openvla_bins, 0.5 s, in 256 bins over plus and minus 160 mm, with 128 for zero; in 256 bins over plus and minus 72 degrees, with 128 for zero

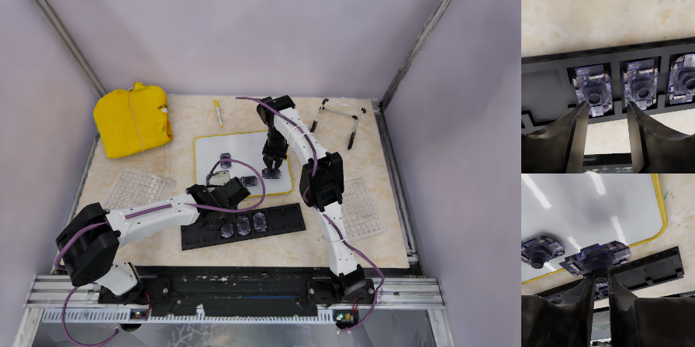R 42 -16 969, 2 56 83, 95 25 -19, 13. L -103 145 903, 7 11 99, 99 -14 -6, 36. Camera 931, 2 -46 -89

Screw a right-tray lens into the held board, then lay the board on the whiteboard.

128 135 139 125 129 127 0 128 129 129 128 127 128 104
